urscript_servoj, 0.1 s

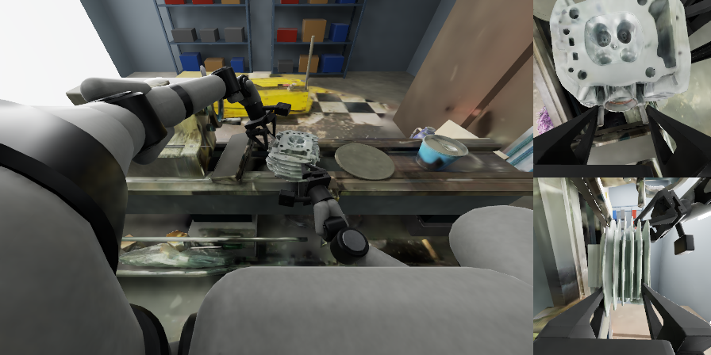R joints 13 50 -44 -144 -81 38 -6, 466 -52 129, 96 27 -5, 5 -2 100, 52. L joints -68 22 -53 -61 6 3 -85, 591 53 159, -17 -39 -91, -94 35 3, 71. Torso joints 704. Base. Camera 64 59 518, 70 0 -72, 0 -100 0
servoj([0.2272, 0.8678, -0.7683, -2.5129, -1.4131, 0.6611, -0.1022]) # right
rq_move(107) # right
servoj([-1.1798, 0.3851, -0.9305, -1.0568, 0.1000, 0.0560, -1.4900]) # left
rq_move(54) # left
set_torso([0.704])
set_base([0.000, 0.000, 0.0000])

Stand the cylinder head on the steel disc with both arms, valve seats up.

servoj([0.1922, 0.9051, -0.7385, -2.5142, -1.3437, 0.6350, -0.0723]) # right
rq_move(222) # right
servoj([-1.2030, 0.3789, -0.9125, -1.0554, 0.1148, 0.0768, -1.4885]) # left
rq_move(170) # left
set_base([0.000, 0.000, -0.0002])
